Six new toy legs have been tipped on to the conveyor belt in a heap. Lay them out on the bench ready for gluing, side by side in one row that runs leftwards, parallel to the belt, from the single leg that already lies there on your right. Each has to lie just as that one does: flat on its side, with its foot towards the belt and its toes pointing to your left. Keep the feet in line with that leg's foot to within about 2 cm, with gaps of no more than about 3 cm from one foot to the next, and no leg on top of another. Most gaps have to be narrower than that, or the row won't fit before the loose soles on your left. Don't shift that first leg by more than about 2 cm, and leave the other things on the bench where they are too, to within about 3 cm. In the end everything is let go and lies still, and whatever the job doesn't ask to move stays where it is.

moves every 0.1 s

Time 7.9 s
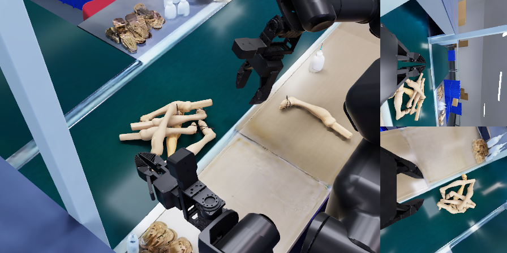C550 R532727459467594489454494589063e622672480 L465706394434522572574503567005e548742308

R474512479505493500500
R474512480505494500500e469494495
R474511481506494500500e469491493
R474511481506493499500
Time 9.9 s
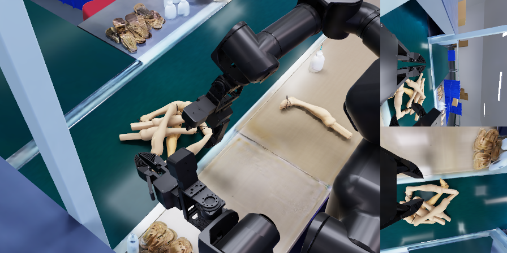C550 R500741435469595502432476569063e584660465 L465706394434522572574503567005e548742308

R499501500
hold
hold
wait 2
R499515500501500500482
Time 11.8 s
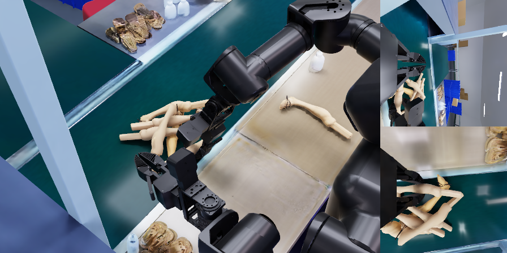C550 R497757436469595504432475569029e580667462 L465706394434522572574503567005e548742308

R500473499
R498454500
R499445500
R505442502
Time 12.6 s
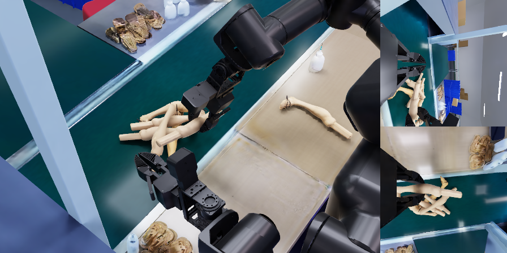C550 R500729437469595504432475569029e585652464 L465706394434522572574503567005e548742308

R501500499
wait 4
R514503504501493499490
R529505507503485497490
R523504509503490498490
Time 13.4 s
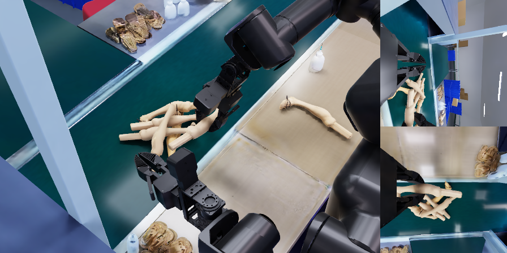C550 R507730438471596502424476560029e591649468 L465706394434522572574503567005e548742308

R522504507503489498490
R528505509503484497490
R524505508502489497490
R524505507502489498490
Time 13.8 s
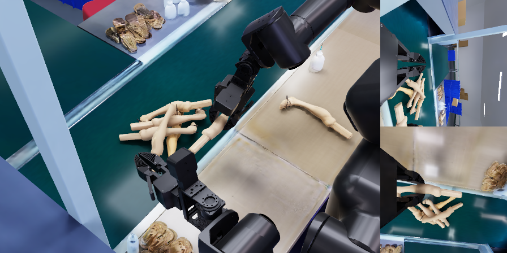C550 R516732440474597500414477545029e600645471 L465706394434522572574503567005e548742308

R529505508503484498490
R523505508502490498490
R524505507502490498490
R529504508502484498490
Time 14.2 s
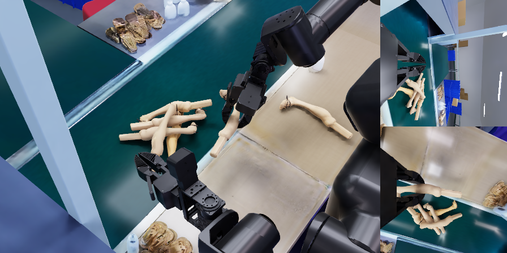C550 R526733443476597498406478527029e610643474 L465706394434522572574503567005e548742308

R524505507501489498490
R524505508502490498490
R530505508502484498490
R524505507501489498490
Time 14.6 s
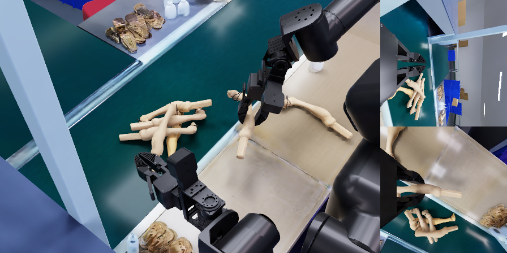C550 R536735446479598495402480509029e622642477 L465706394434522572574503567005e548742308

R524506508501490498490
R529505508502484498490
R523505507501490498490e525510504
R523505507500490498490e526513503
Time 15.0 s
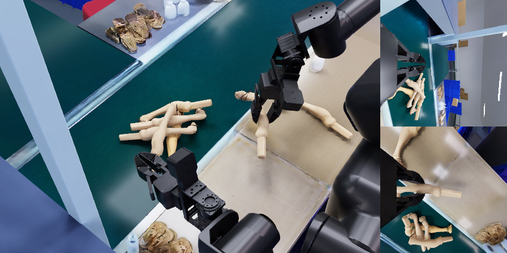C550 R546737448483598494402482492029e632645478 L465706394434522572574503567005e548742308

R530506507500484498490
R523506507501490499490
R522506509501490499490
R529507508501484499490
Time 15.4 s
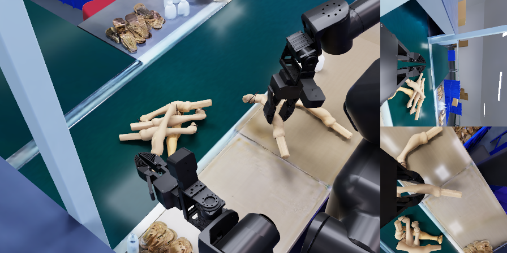C550 R556739450486599491405484472029e642649478 L465706394434522572574503567005e548742308

R522506509500490499490
R521506509500490499490
R529508511501485499490
R522507509500490499490
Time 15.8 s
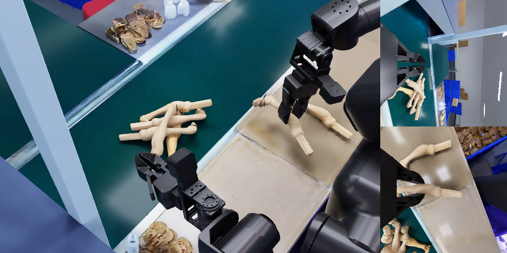C550 R566742452489599488412485455029e652654477 L465706394434522572574503567005e548742308

R521508508500490499490
R527511510501485499490
R521510508500490499490
R517514507500490499490
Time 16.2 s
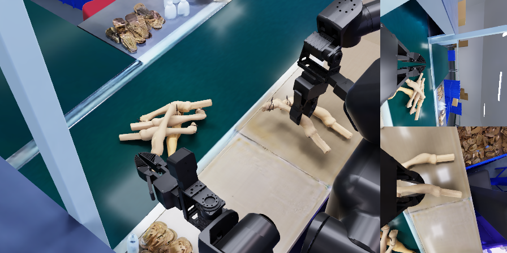C550 R575745455492599487421485441028e656657476 L465706394434522572574503567005e548742308

R521522508500484500490
R517518506499490499490e502509500
R508518504500495499490
R502523503500495500490
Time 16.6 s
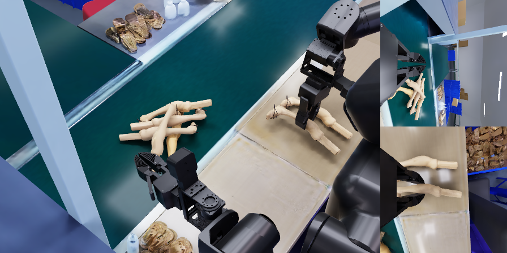C550 R579753456493599485430484430028e655659476 L465706394434522572574503567005e548742308

R503521501500496499490
R503516502
R501509502501500499518
R502504502501500499518
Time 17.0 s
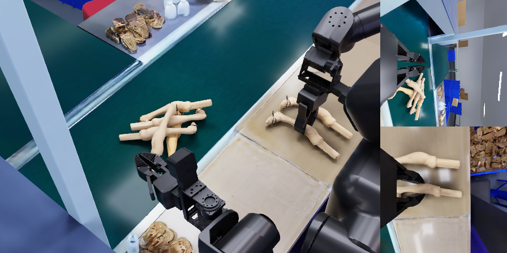C550 R580758456494599484432485429029e652659477 L465706394434522572574503567005e548742308

R501501502500500500516
R502501502500500500507
R501501502
R501501502
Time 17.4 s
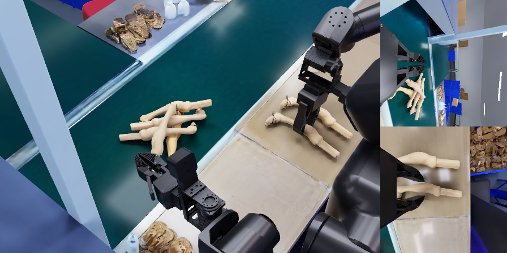C550 R580758456494599484432484429045e653659477 L465706394434522572574503567005e548742308

R501501502
R501501501
R502484502
R502467504
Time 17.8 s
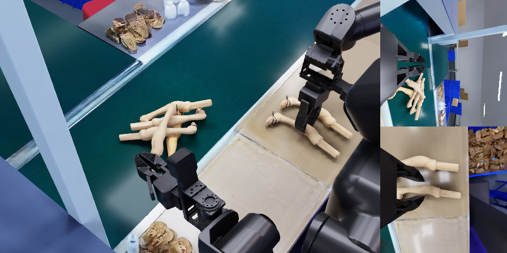C550 R581754457496599485431486429045e654659477 L465706394434522572574503567005e548742308

R496454504500500501517
R494450505500500501517
R494469503500500501514
R496490503500500501505
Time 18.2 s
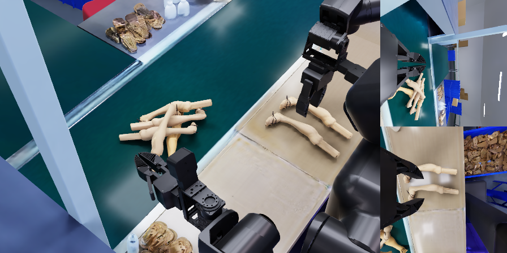C550 R580740459495599485432486428061e657657475 L465706394434522572574503567005e548742308

Re502505500
Re502506500
R499499498
R499498498
